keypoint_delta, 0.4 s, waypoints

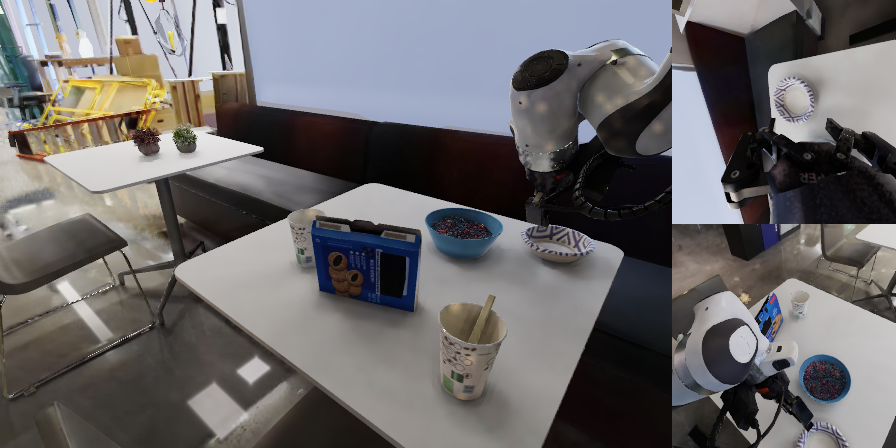R 430 309 700, 45 78 43, -57 62 -54, 88. Camera 456, -1 43 90, 100 2 0

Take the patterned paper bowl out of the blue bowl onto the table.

R497500501499501498505496503
